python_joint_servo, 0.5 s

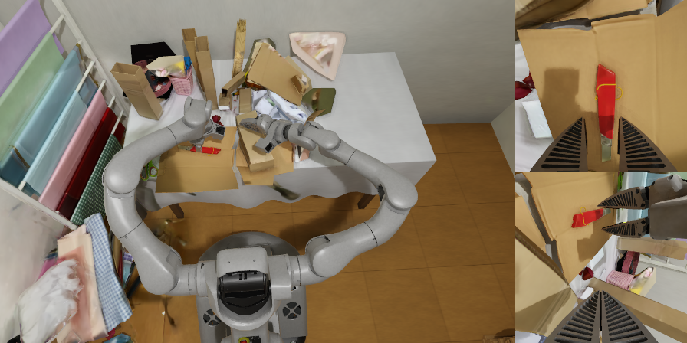R joints 73 -70 -118 -120 -1 8 24, 612 -24 159, 58 67 -47, 12 50 86, 0. L joints -83 28 124 -95 -32 43 -73, 578 165 71, 22 16 -96, -96 21 -19, 48. Camera -147 -30 1165, 47 -3 -88, -8 -100 -1
right.servo_j([1.278, -1.219, -2.058, -2.094, -0.023, 0.133, 0.426])
right.gripper.move(0.000)
left.servo_j([-1.448, 0.486, 2.172, -1.661, -0.553, 0.744, -1.282])
left.gripper.move(0.048)

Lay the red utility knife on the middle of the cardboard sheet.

left.servo_j([-1.497, 0.444, 2.264, -1.664, -0.666, 0.709, -1.191])
